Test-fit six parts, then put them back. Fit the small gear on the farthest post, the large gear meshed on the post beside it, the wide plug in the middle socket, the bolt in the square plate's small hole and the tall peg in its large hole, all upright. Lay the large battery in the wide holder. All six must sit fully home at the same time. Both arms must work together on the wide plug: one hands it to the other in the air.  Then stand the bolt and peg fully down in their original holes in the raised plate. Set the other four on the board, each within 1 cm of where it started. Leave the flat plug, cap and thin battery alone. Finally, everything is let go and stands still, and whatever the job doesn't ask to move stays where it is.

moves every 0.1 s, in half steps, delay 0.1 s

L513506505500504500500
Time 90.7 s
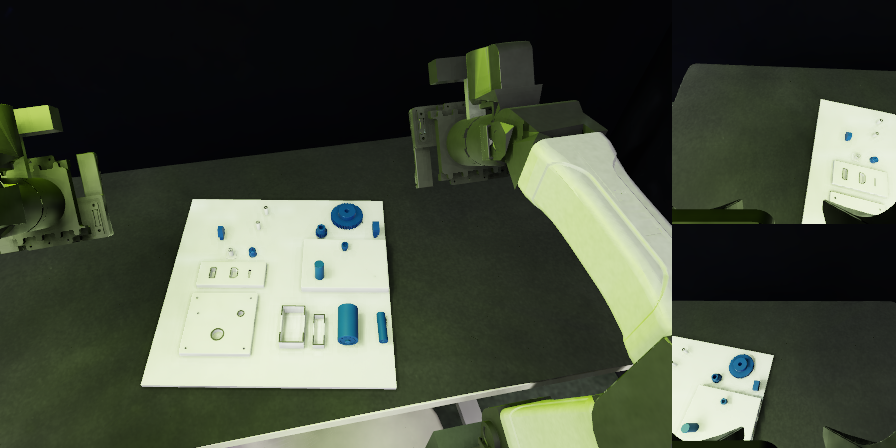C549 R538619374485566573598501520073 L415621350485569571598498522074

L527514513500506500500
L549526524500512500500
L569540532500516500500
L575554534496518499500
L573568533494516500500
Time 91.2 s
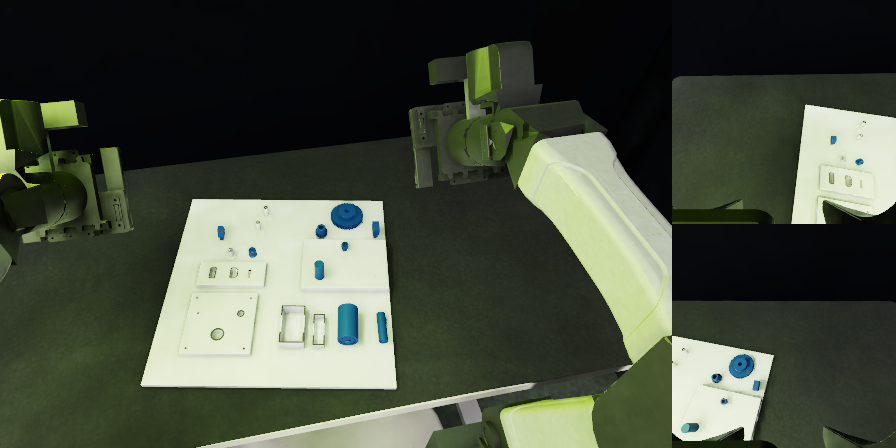C549 R538619374485566573598501520073 L425622354492566575599499512074

L569570536492514499500
L572568535494514500500
L553554528496510500500
L553554528496510500500
L557556529496512500500
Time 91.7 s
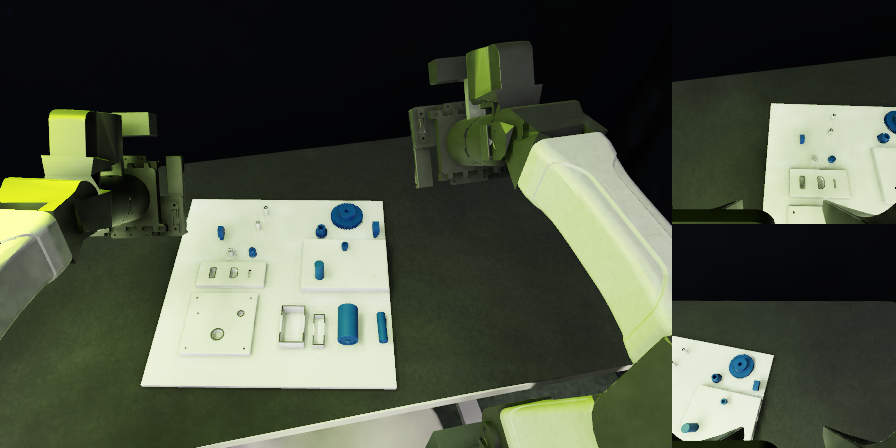C549 R538619374485566573598501520073 L438629361501567575600499500074

L568562534496514500500
L558560523494512500500
L556558522496512500500
L559558526495512502500
L570564530495516502500
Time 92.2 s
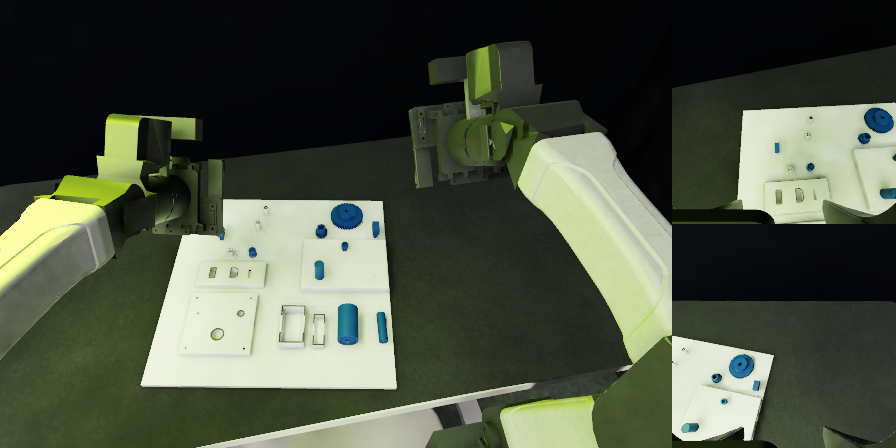C549 R538619374485566573598501520073 L449634367508566575600499491074

L560560522493514501500
L559550526497514501500
L562540533500514500500
L574542540502518501500
L565538532500516500500
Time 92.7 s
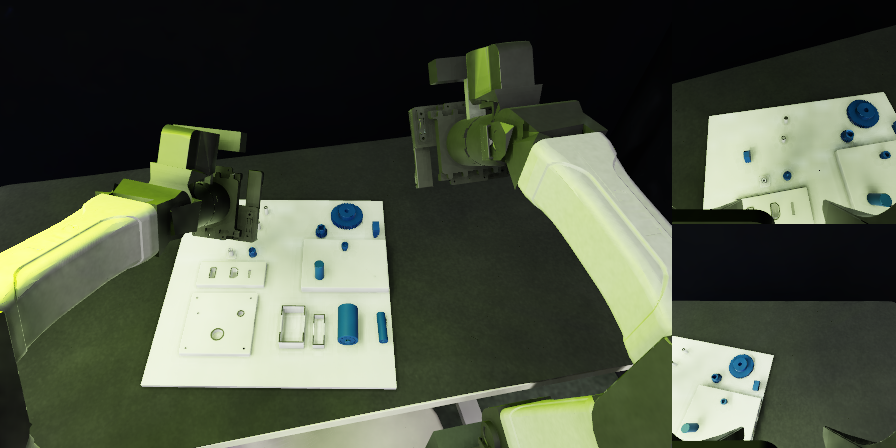C549 R538619374485566573598501520073 L462644372515568572598499480074

L565536532500516500500
L564536534502518501500
L576540541502520501500
L566538529499520502500
L569542526499520502500
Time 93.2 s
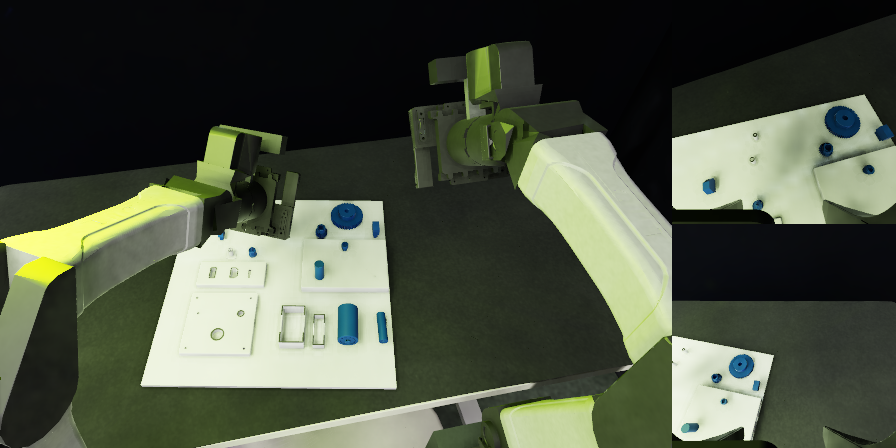C549 R538619374485566573598501520073 L474650379521567571596500471074

L567542527499520502500
L571542533500522500500
L562540523497520501500
L552538516497518501500
L542534513497516501500
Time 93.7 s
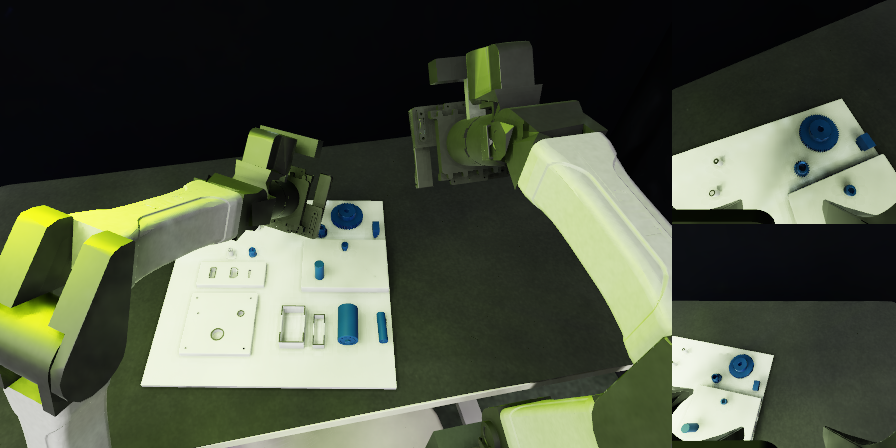C549 R538619374485566573598501520073 L485655384528567569593500462074

L535530510497512501500
L527536507497510501500
L522540504497508503500
L517542505497506503500
L515542506495506502500
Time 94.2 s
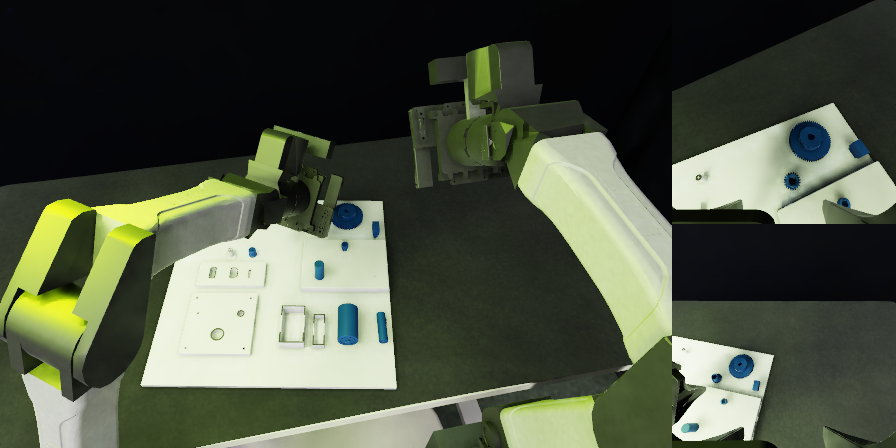C549 R538619374485566573598501520073 L488657387530566569591500459074

L513540505497506503500
L515538506497506501500
L515538506497506501500
L514534503497504501500
L511532500495504502500
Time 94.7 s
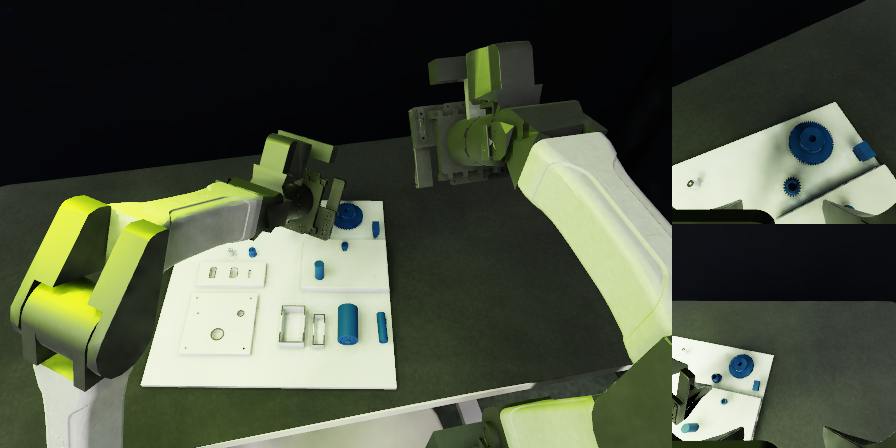C549 R538619374485566573598501520073 L489661388531566569591500459074

L510526497495504502500
L510524497495504502500
L509526495495504502500
L509528493495504502500
L507528492495504502500
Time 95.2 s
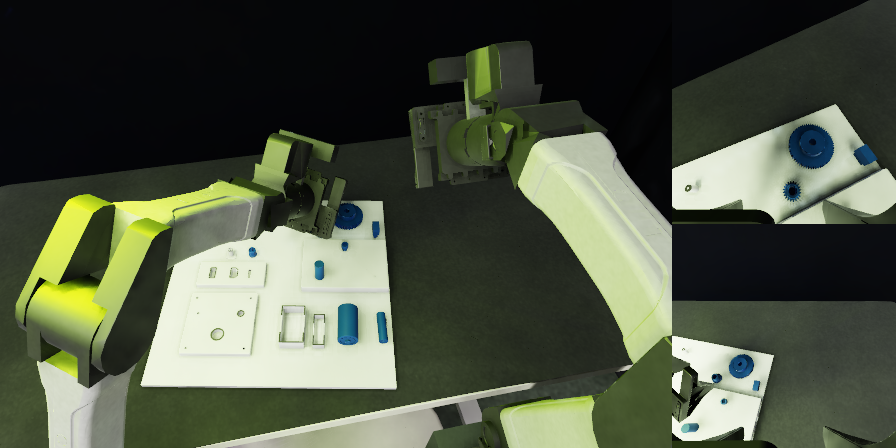C549 R538619374485566573598501520073 L490661389531566569591500459074

L505520493497504503500
L503508497
hold
hold
hold
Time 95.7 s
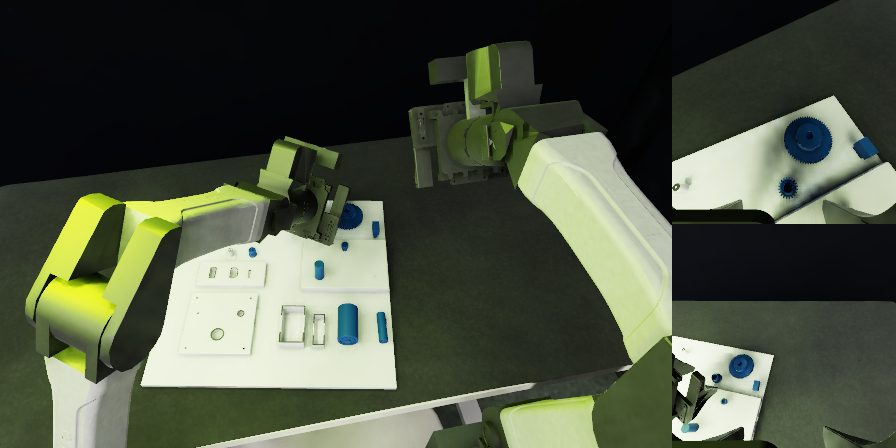C549 R538619374485566573598501520073 L491664388531568567590501457074

L504506506501500498460
L509512510501500498460
L512516513499502497473
L510512513501500498495
L510506513501500498512
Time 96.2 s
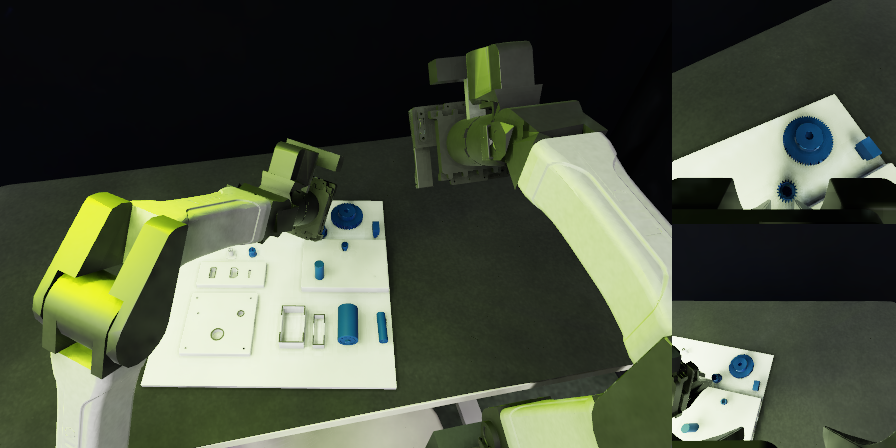C549 R538619374485566573598501520073 L492667389532568566590500457037

L512500513
L515500517
L513504516
L510508513
L505506509
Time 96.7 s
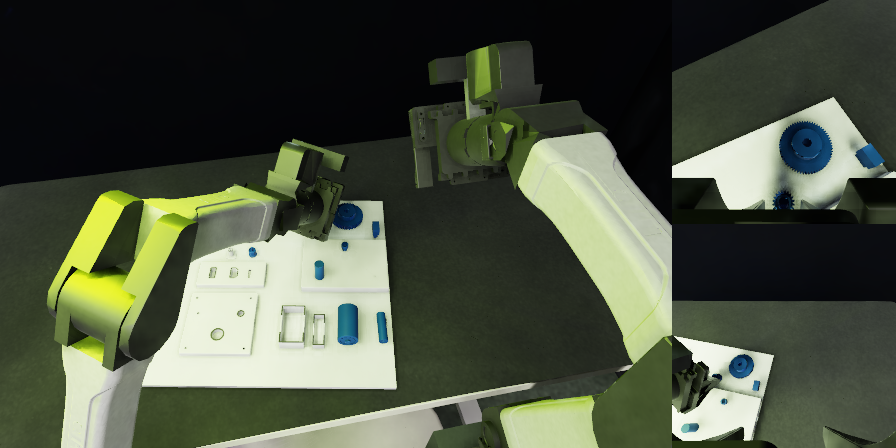C549 R538619374485566573598501520073 L493668391532568566590500456033

L504500506
L504496506
L504494506
L502494505
L502494505
L502496505
L500496504
hold
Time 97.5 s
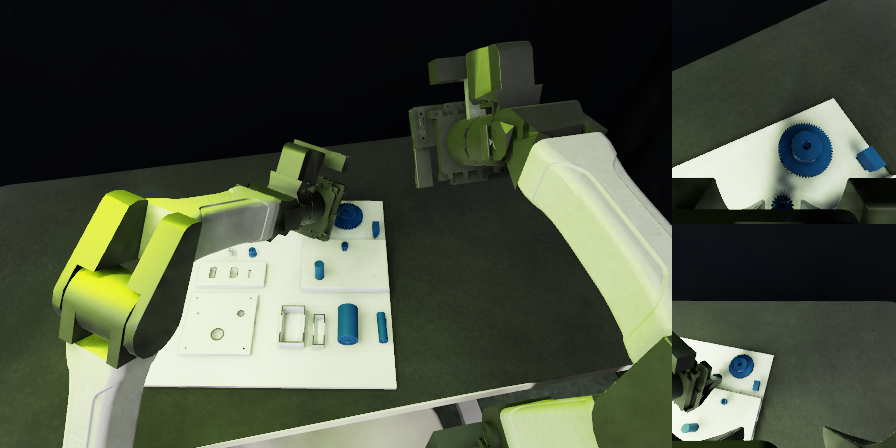C549 R538619374485566573598501520073 L494668392532567567590500456033

hold
hold
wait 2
L498502499500500500468
L500500500500502500468
L500496500500502500480
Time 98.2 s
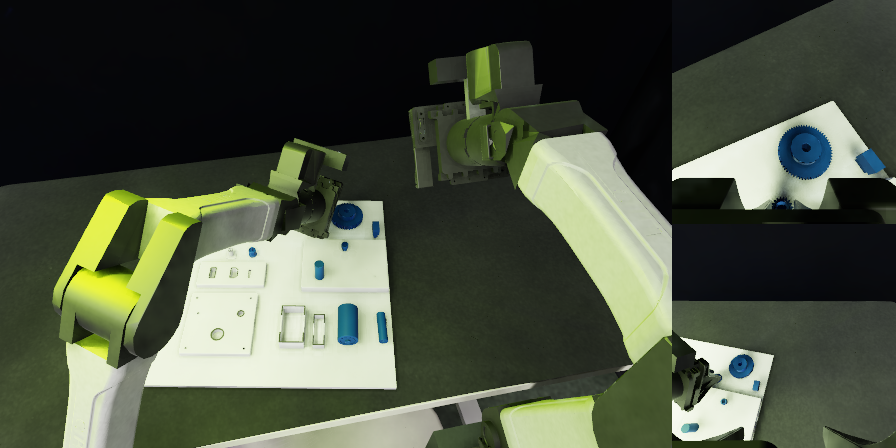C549 R538619374485566573598501520073 L494668392532567567590500456013

L498496499500500500488
L498480499500500500488
L498466499500500500489
L498448499
L497434497
L484430496
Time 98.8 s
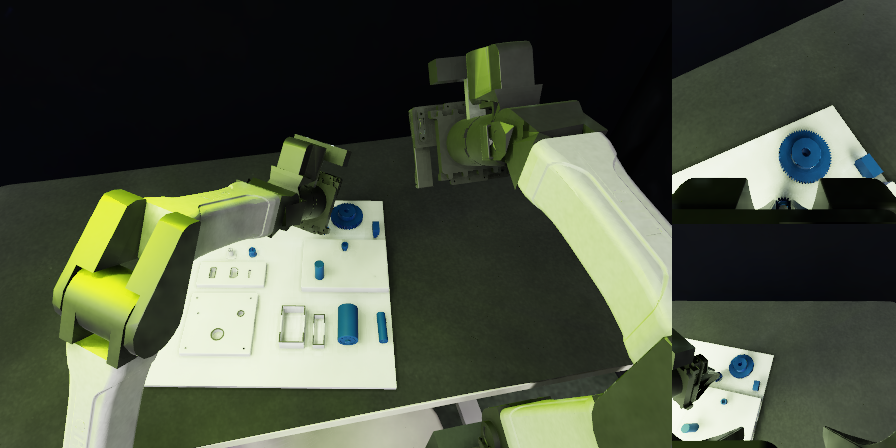C549 R538619374485566573598501520073 L495665393532567567590500456013

L469430496500496500490
L444428501500490500490
L421426509503486499490
L403422517503482499490
L425432511503486497490
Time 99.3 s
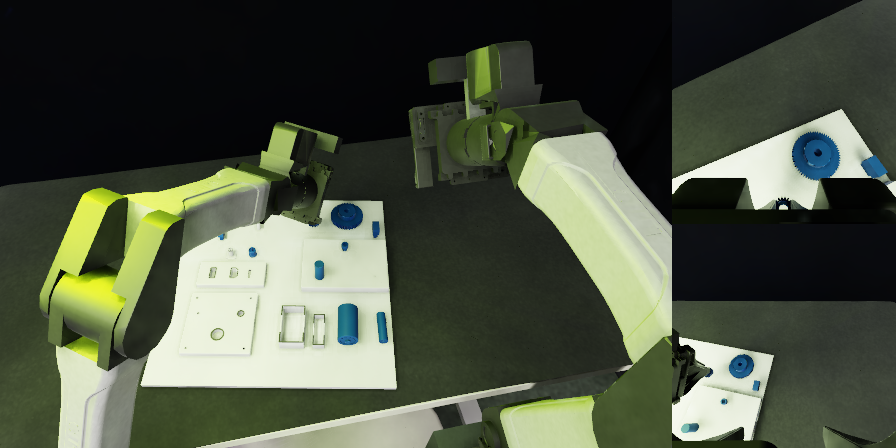C549 R538619374485566573598501520073 L486660395528568567592500462013

L428444508503488499490
L429454506503488499490
L427460505503486499490
L432462503503488499490
L433462501504488500490
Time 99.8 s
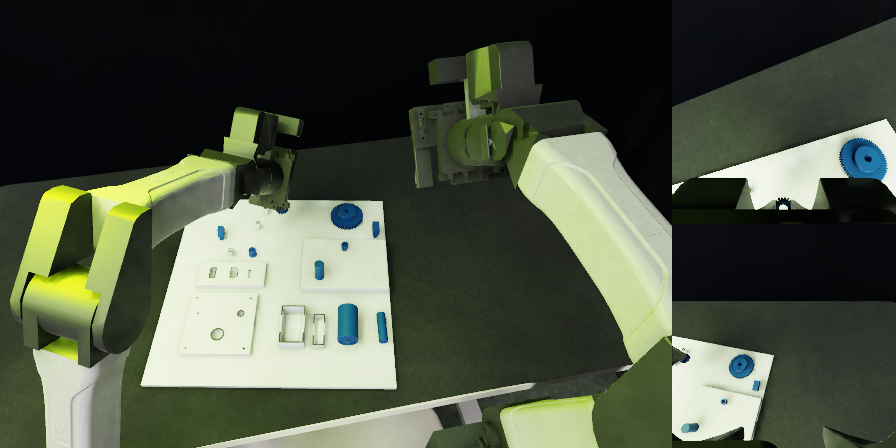C549 R538619374485566573598501520073 L472657399521568570596500471013

L443466497503490499490
L461470491503494499490
L478482491
L488490493
L493494495
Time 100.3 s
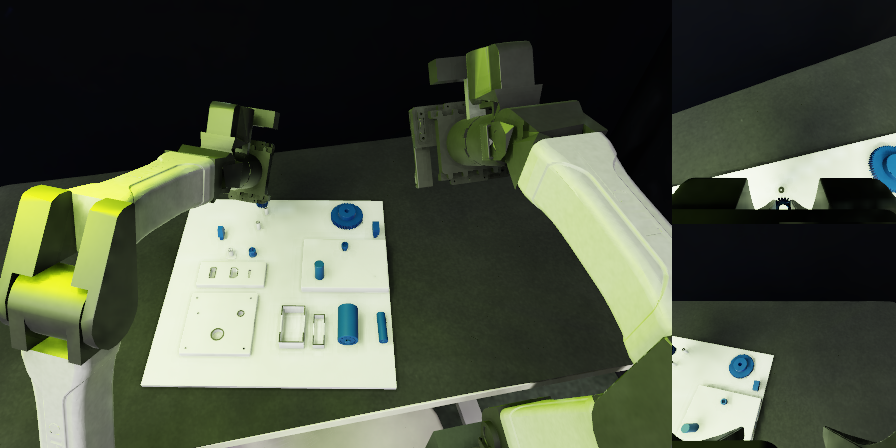C549 R538619374485566573598501520073 L466656401518568571597500476013

L494498498
L496504500
L496510500
L496518500
L496522500
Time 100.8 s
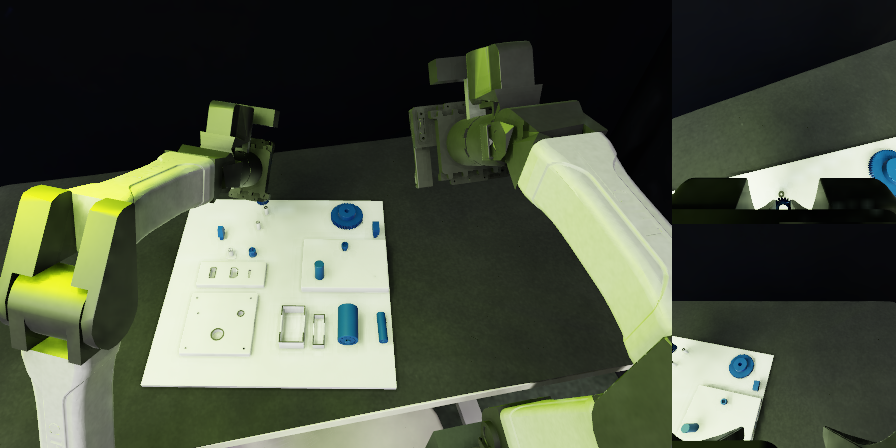C549 R538619374485566573598501520073 L466655402518566573597500476013

L494522498
L493518495
L494512493
L494508493
L494508493
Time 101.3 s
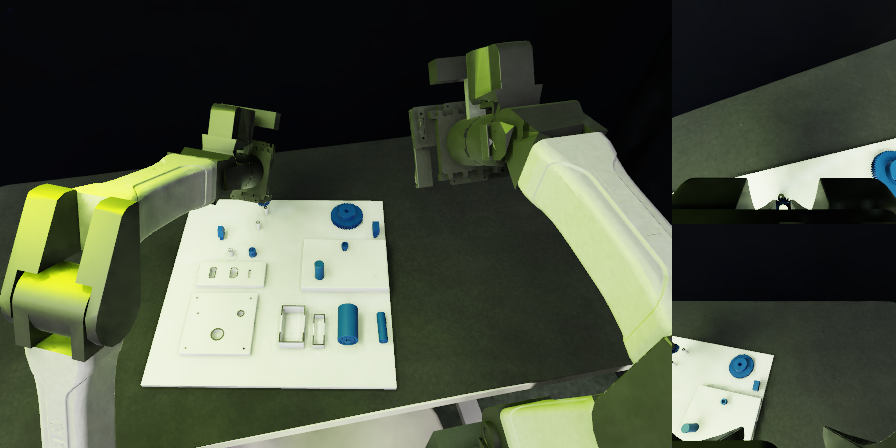C549 R538619374485566573598501520073 L467657402518566573597500476013

L494508493
L494508493
L496506494
L497500497
hold
L502496501
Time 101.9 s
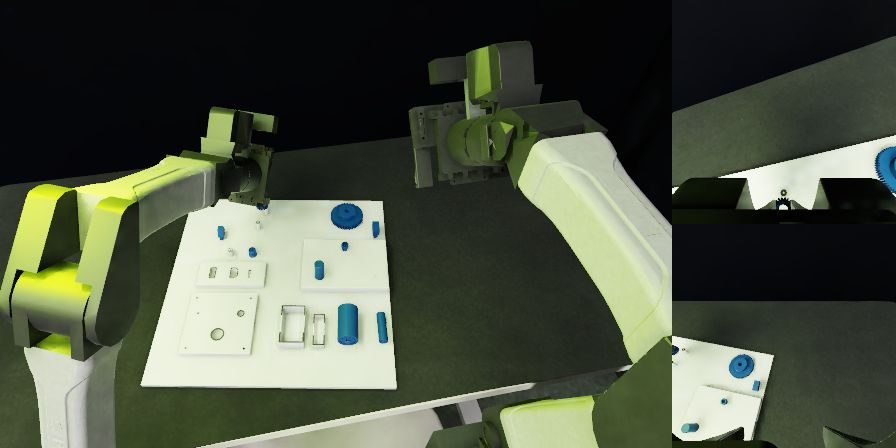C549 R538619374485566573598501520073 L466659401518567572597500476013

L500496500
L500496500
L500496500
hold
L500496500
L500496500
L500496500
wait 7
L501496507
L504496512
L504498517
L504502521
L505510519
L505524515
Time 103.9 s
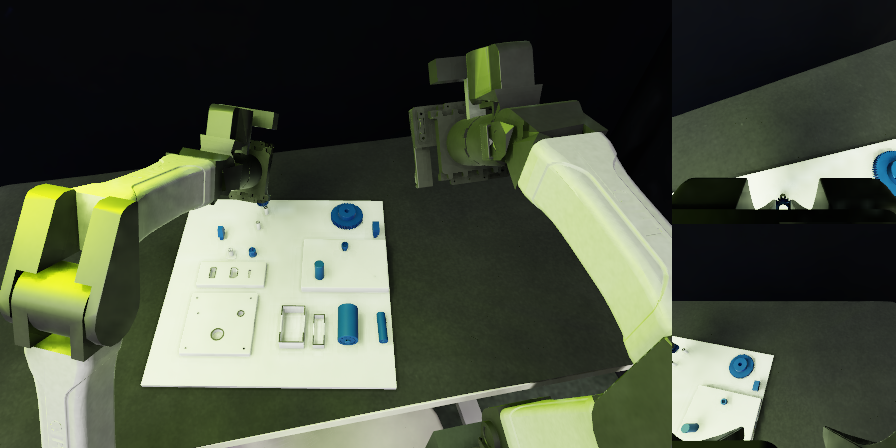C549 R538619374485566573598501520073 L466656403518566573597500476013

L502536512
L502540512
L504538512
L504536512
L503536510
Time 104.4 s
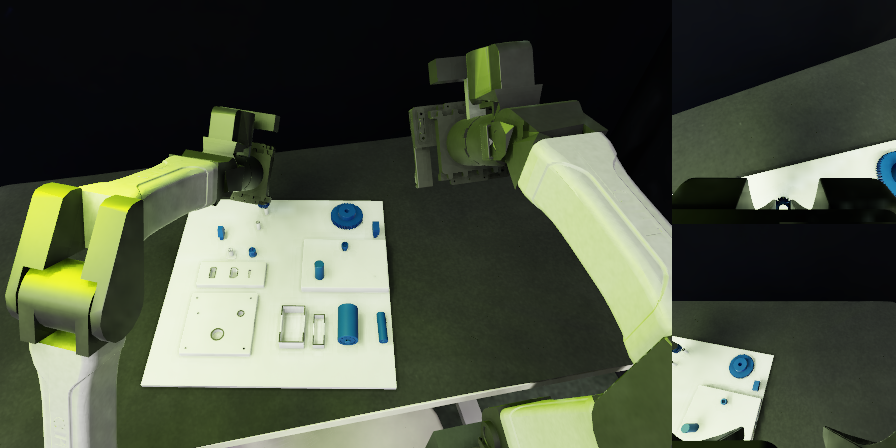C549 R538619374485566573598501520073 L466659404518566573597500476013

L501538507
L500542504
L501546503
L500544500
L500542500
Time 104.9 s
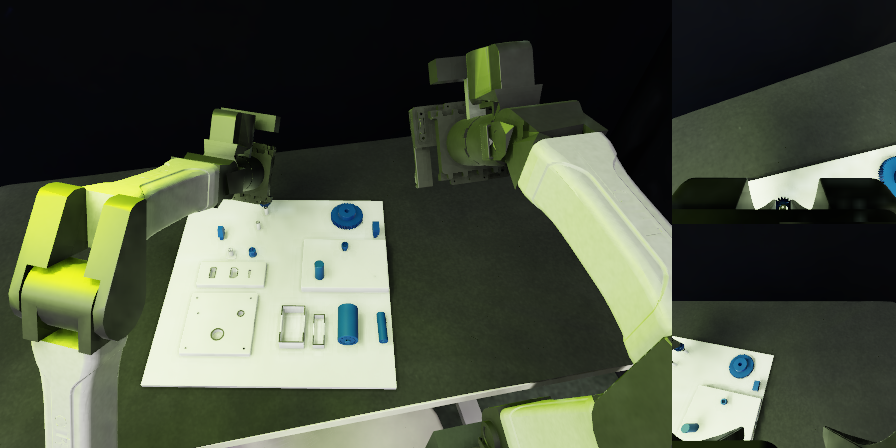C549 R538619374485566573598501520073 L467660405518565574597500476013

L500538500
L500534500
L500534500
L500534500
L500532500
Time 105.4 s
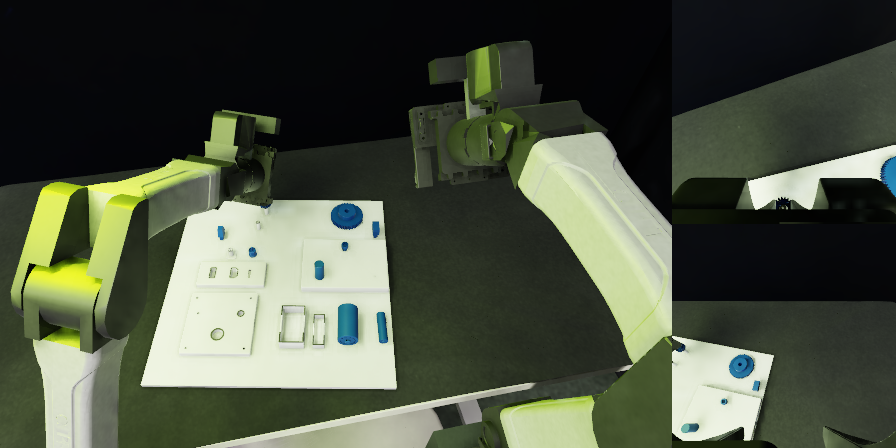C549 R538619374485566573598501520073 L467662405518566573597500476013

L500520500
L501506498
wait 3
L500504500
L501508503
L501512503
L501516503
L501518503
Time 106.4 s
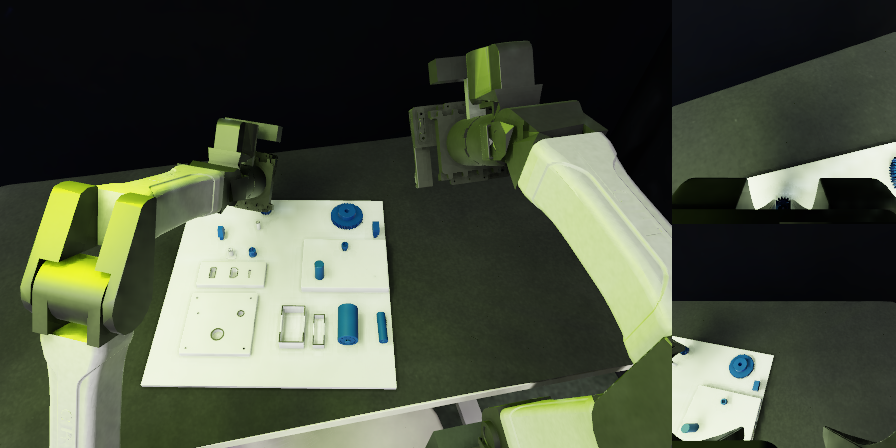C549 R538619374485566573598501520073 L467666405518567572597500476013

L501516503
L501512503
L502508501
L502506501
L501506503
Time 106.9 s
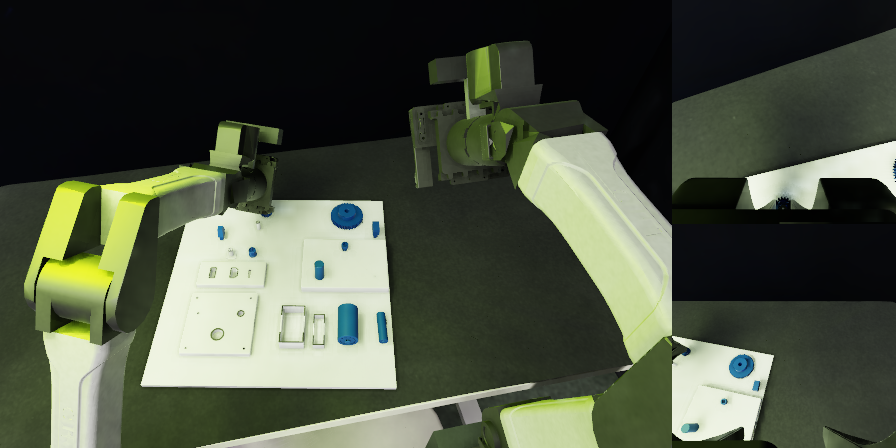C549 R538619374485566573598501520073 L467668405518567572597500476013

L499504502
hold
hold
hold
hold
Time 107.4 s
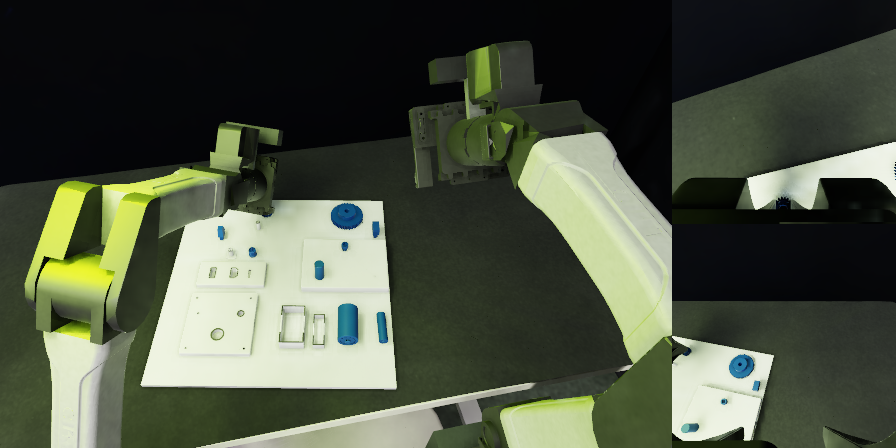C549 R538619374485566573598501520073 L467668405518567572597500476013

R491510507 L501494498500500500519
R482518512502496501500 L501486498500500500519
R466540525502492501500 L500474496500500500518
R454564533500490500500 L498460495
R449582536496490500500 L498448495
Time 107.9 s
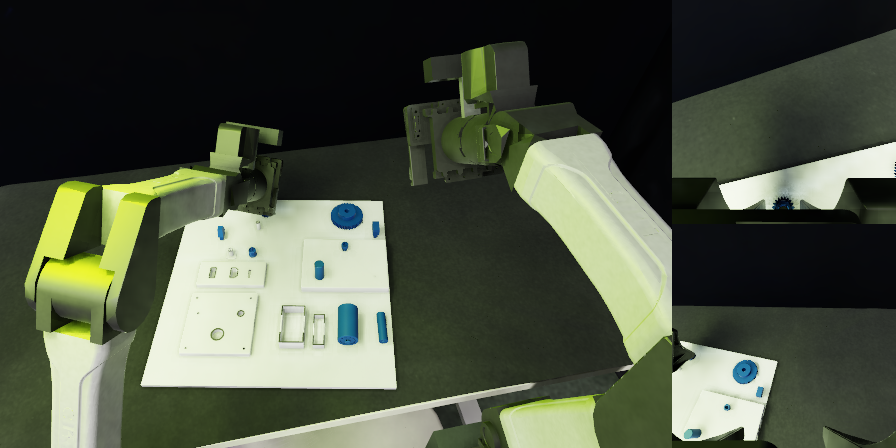C549 R534620377481563575597501523073 L467668405518567572597500476030

R448588539494490500500 L498436495
R449582542498492499500 L500420500
R446576543500492500500 L502404505507500499500
R461558532 L503402510510500497500
R463560533502494501500 L497406503512498498500
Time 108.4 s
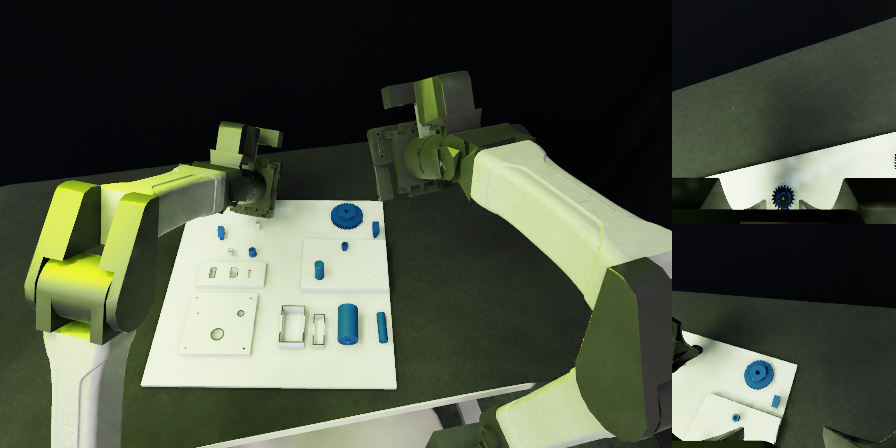C549 R523634383476566571595501531073 L466667403517571569597500476030

R463564535502494501500 L490416494512496498500
R452578539500492500500 L485426483510494497500
R462570526496492499500 L485438483507494499500
R462570526498492499500 L468442468505490498500
R461568528500492500500 L452442453503484497500
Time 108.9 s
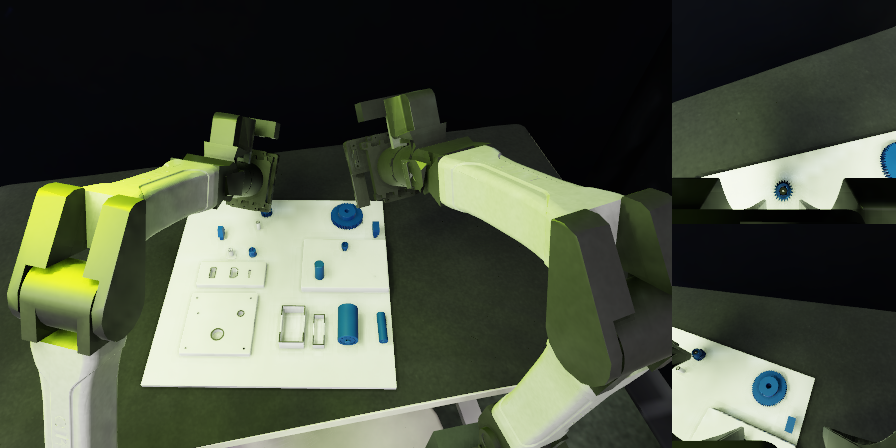C549 R516643389473565571594501535073 L465662401517569570597500476030

R452572533500490500500 L442440440503480497500
R459570522498490499500 L437428442507476499500
R470556516499492497500 L439426443509476499500
R479536515 L438432439507476499500
R485526511 L456442459507482499500
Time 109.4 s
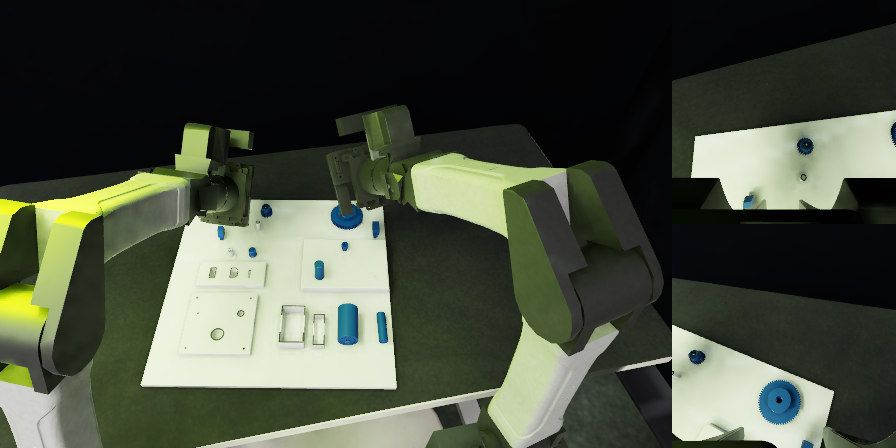C549 R509652394469564570592501539073 L454658387510571569599499487030

R488540508497496497500 L452448457505480498500
R493552508495496496500 L450452448503480497500
R492562510493498495500 L440454429501478498500
R493552506493498495500 L454454449503482499500
R494546504495498496500 L453452451504480500500
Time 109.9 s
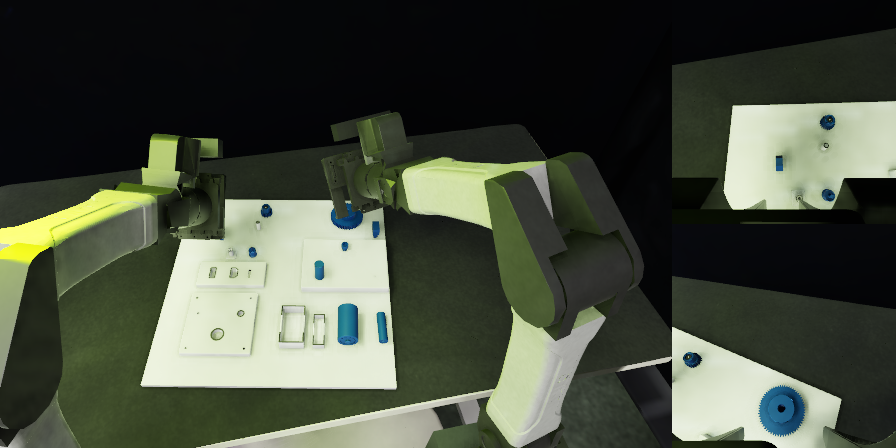C549 R508658396470566569592501539073 L445654377503572570600499497030

R493540506494498498500 L453456445503480499500
R493542508 L441462427500478500500
R494538504495498496500 L451462444500482500500
R495528502 L451460446502480501500
R497516503 L451464439500480500500
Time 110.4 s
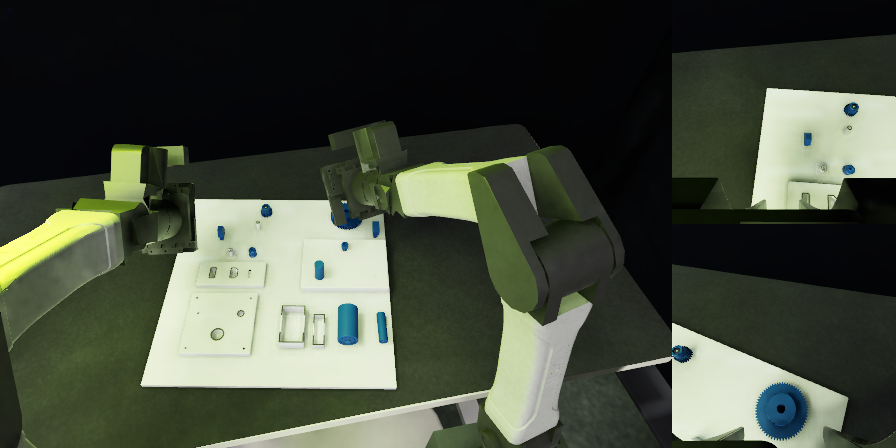C549 R508663397470567568592501539073 L437650368496571570600499507030

R497514503 L443468421498478499500
R495514502 L454470438498482499500
R497514503 L453468440498482499500
R497510501 L454470437498482499500
L446472418496480500500
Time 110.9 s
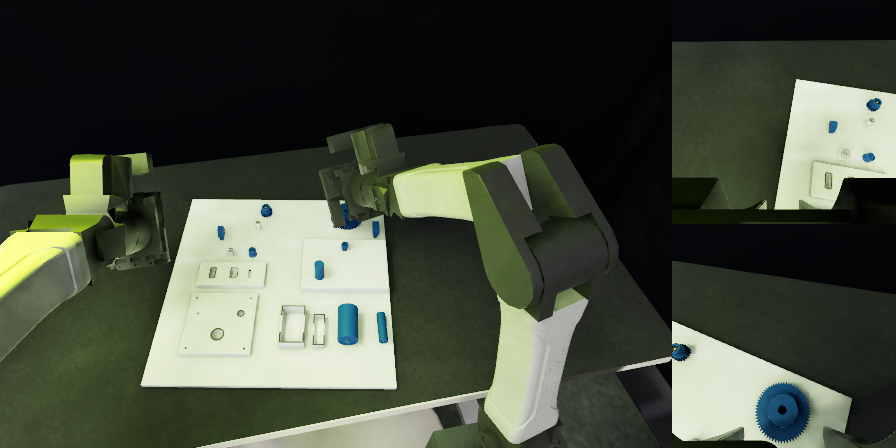C549 R507665397470568567592501540073 L428647358489572568599499517030

L458474434496484500500
L459474436497484501500
L457478431496484500500
L447478416494480500500
L459478434496484500500
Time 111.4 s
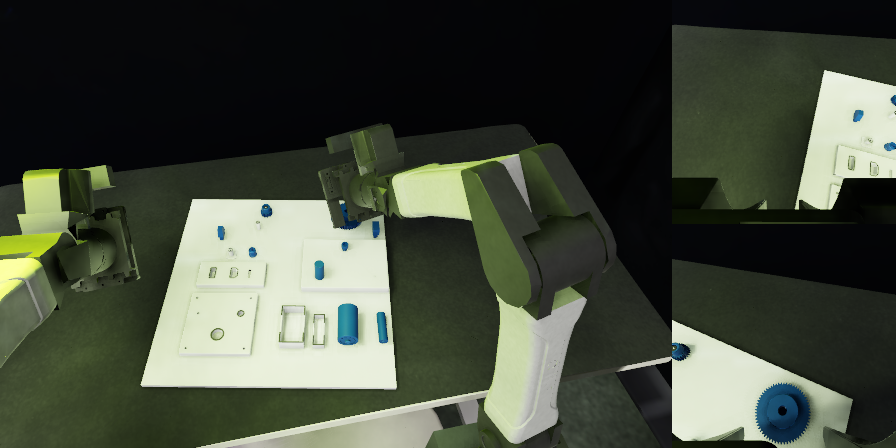C549 R507664397470568567592500540073 L418644346481573565596499529030

L464478434496488499500
L464482429494488500500
L454482417494486500500
L467482433496490500500
L475484438496494500500
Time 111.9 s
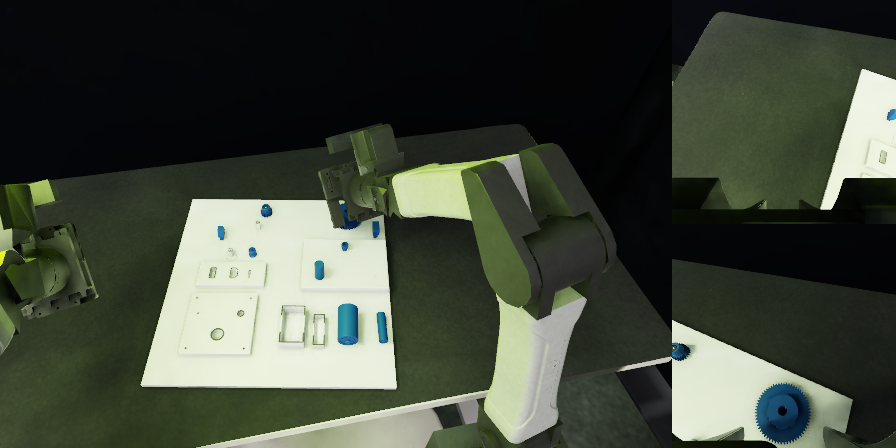C549 R507664397470568567592500540073 L408640335472574561591499542030

L482488443494496498500
L482488443494496498500
L480488447496494499500
L490488455
L495488464498500499500
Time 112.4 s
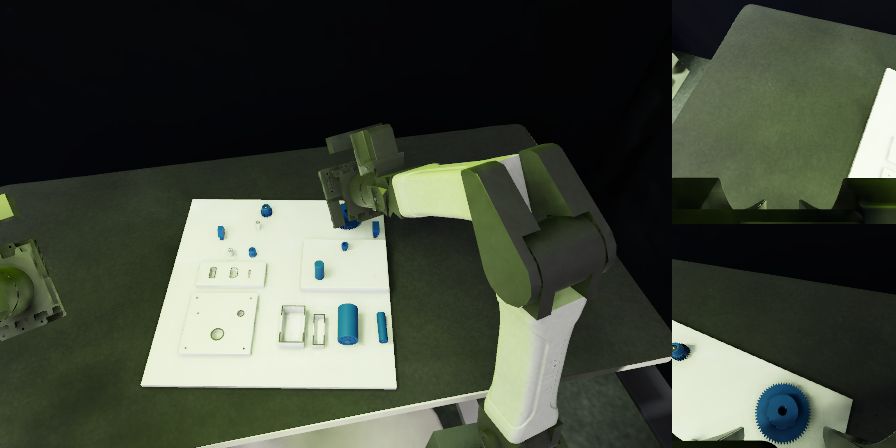C549 R507664397470568567592500540073 L402639327470575558588499547030

L497490469498500499500
L498490471
L498488471498500499500
L498486473
L498484473499500502500
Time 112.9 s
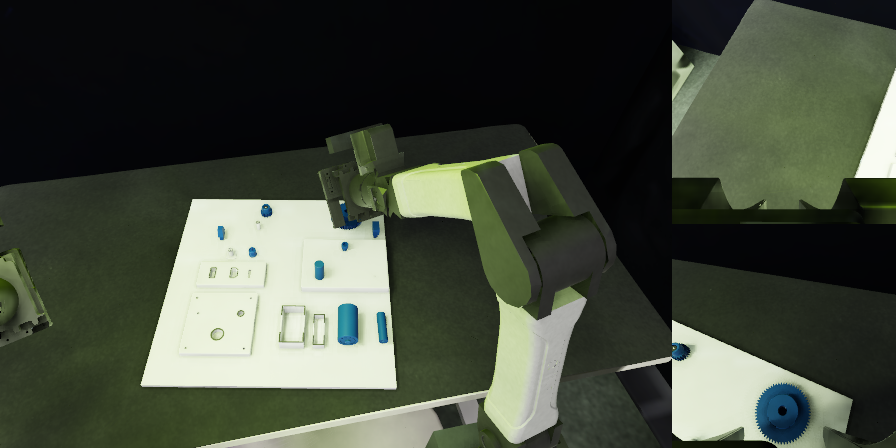C549 R507664397470568567592500540073 L400639324469577556588500548030

L500484478
L504482484
L506484490
L506484490
L506484490
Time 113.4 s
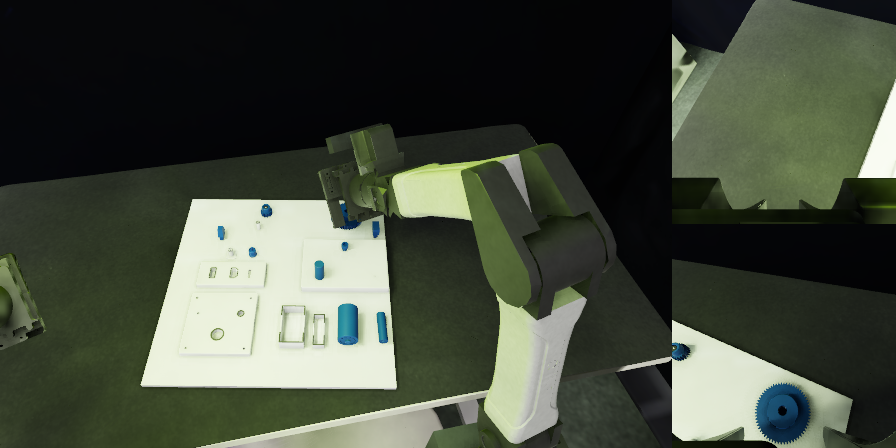C549 R507664397470568567592500540073 L400639322469577555587500549030

L506484490
L505484493
L501490496
L500492500
L497492501
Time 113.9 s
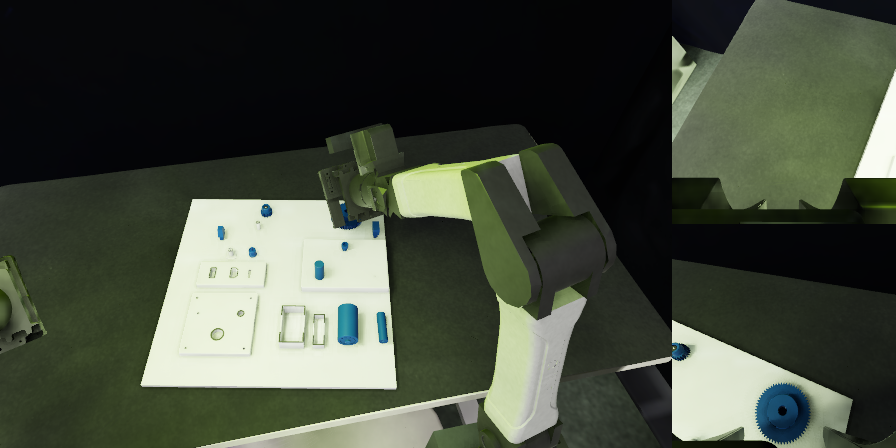C549 R507664397470568567592500540073 L401638321469577556588500548030

L497492503
L496492505
L499494504
L499496504
hold
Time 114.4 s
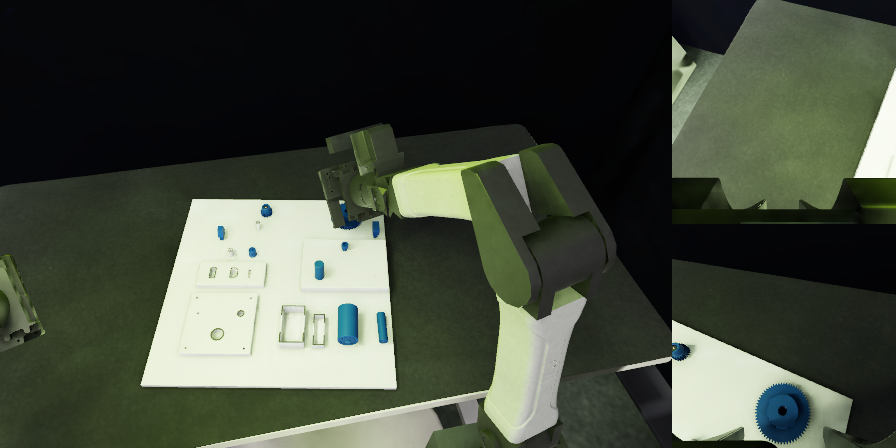C549 R507664397470568567592500540073 L400637321469577556588500548030

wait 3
R494504509500500500474
R491508516500500500474
R489512522500500500486
R491512516500500500507
R495510513
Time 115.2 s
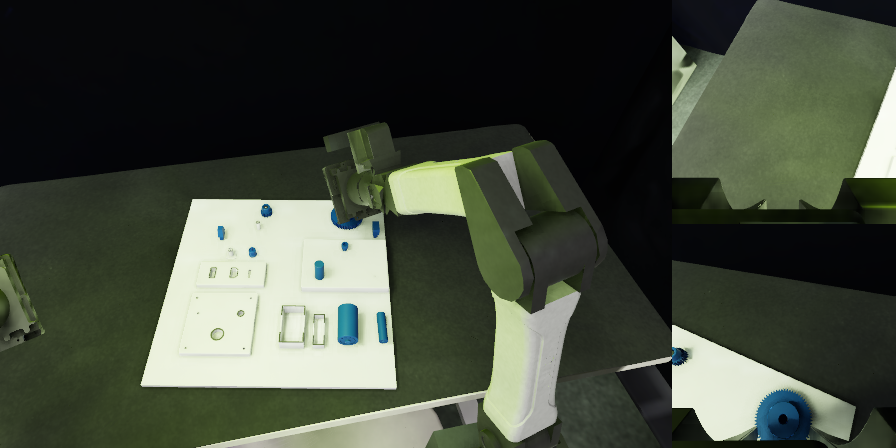C549 R506666399470568567591500540048 L400637321469577556588500548030

R495508513
R491508516
R491510518
R493510517
R495506513
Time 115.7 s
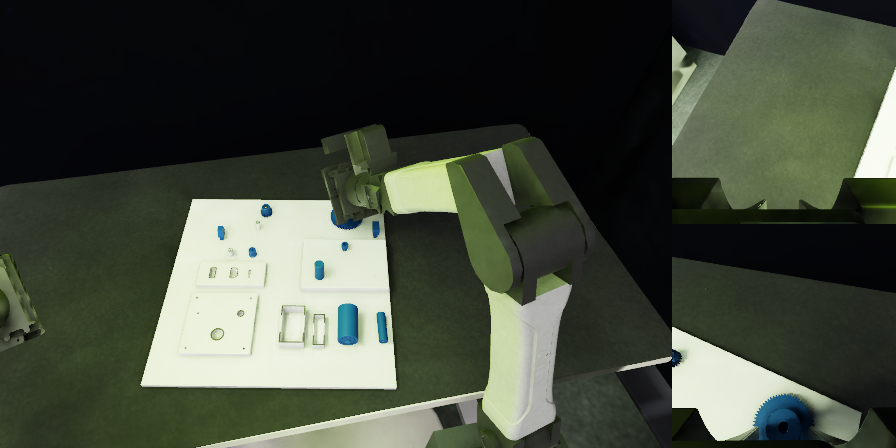C549 R505669401470569566591500541046 L400637321469577556588500548030

R496500511
R496498509
R496496509
R497498507
R498500506
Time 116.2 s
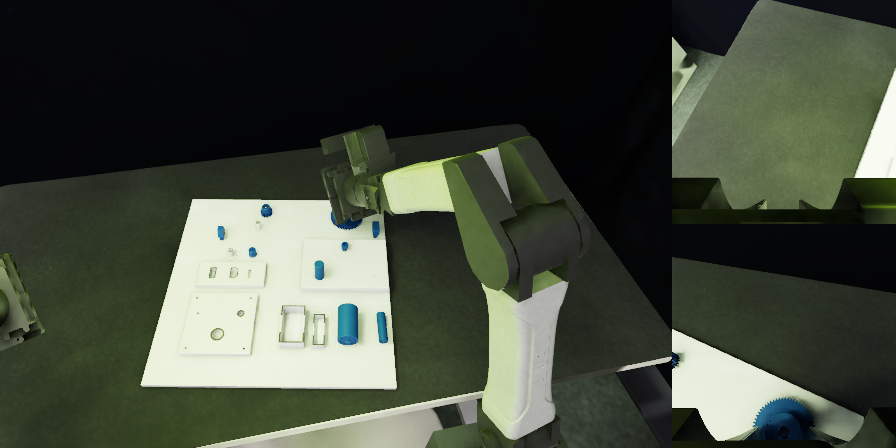C549 R505669402470568567591500541046 L400637321469576557588500548030

R498500506
hold
hold
hold
hold
